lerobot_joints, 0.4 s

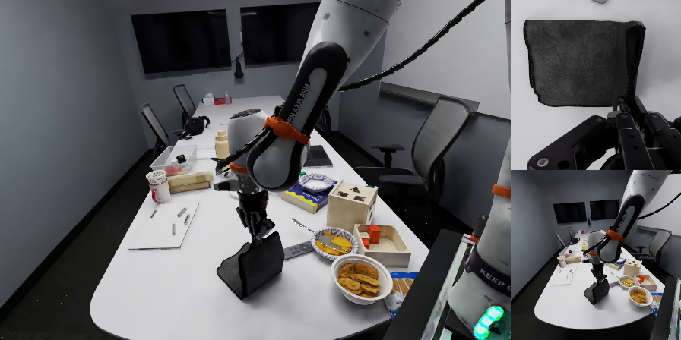R joints 9 16 11 -137 -7 154 -61, 465 182 169, 0 0 -100, -100 8 0, 9. Camera 65 522 624, 68 -60 -43, -69 -72 -8
{"j1.pos": 9.3, "j2.pos": 16.4, "j3.pos": 11.3, "j4.pos": -137.5, "j5.pos": -6.8, "j6.pos": 154.0, "j7.pos": -60.6, "grip.pos": 10}

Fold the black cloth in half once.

{"j1.pos": 8.7, "j2.pos": 35.7, "j3.pos": 7.8, "j4.pos": -115.4, "j5.pos": -9.3, "j6.pos": 151.5, "j7.pos": -63.7, "grip.pos": 0}
